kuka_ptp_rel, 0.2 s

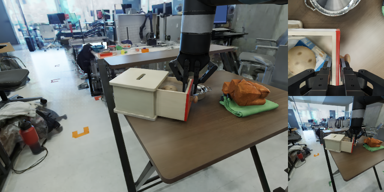R joints -175 -57 95 -128 -90 47, 627 191 90, 0 1 -100, -67 -74 0, 12. Camera 276 464 286, 84 -31 -45, -36 -93 -3

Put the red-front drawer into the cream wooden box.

PTP_REL {A1 0.30, A2 0.43, A3 -0.72, A4 0.29, A5 0.00, A6 0.37}
GRIP(0.0)
